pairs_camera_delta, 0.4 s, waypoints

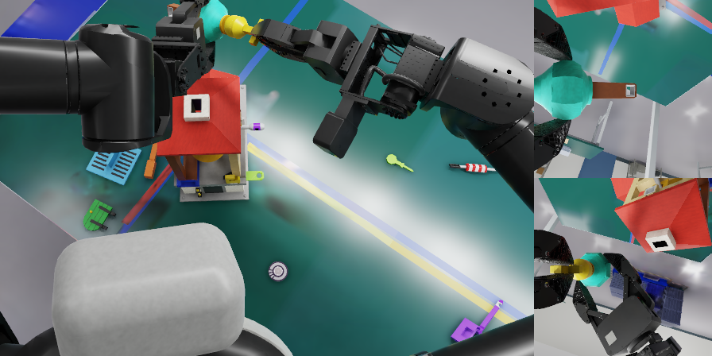R -11 -217 782, -75 -35 56, -49 -27 -83, 10. L -93 -259 847, 19 -54 82, -2 -84 -55, 69. Camera 1114, 0 -29 -96

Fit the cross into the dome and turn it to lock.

R: position x=-1 y=-1 z=+2 rotation rx=-33.8 ry=-15.7 rz=+25.6 grip=-10 | L: position x=+0 y=+0 z=+0 rotation rx=+0.0 ry=+0.0 rz=-0.1 grip=-42
